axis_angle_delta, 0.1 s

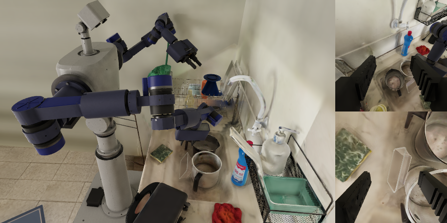R 445 -39 100, -18 26 -95, 97 22 -12, 51. L 469 155 447, 70 -51 -49, -58 -81 1, 38. Camera 428 -862 857, -8 82 -56, 99 10 0

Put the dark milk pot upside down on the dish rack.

right position: 3.8 3.0 -0.1; rotation: 0.68 -0.67 0.30 6.6; gripper: 5.0
left position: 0.0 0.0 0.0; rotation: 0.73 -0.67 0.10 0.1; gripper: 3.8
